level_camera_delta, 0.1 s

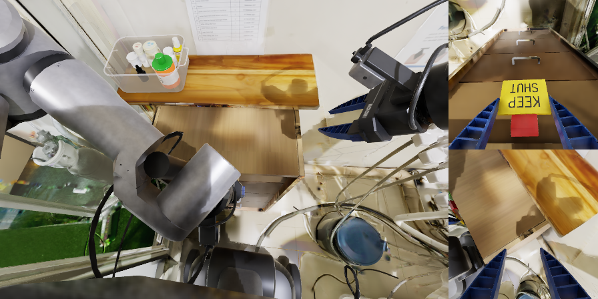R 196 367 219, -48 81 34, 58 1 81, 50. L -59 520 112, 2 98 22, -100 1 6, 72. Camera 444, -8 91 40, 100 9 0

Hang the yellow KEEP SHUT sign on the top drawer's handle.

R500500500500500500499 L500516502502500500494
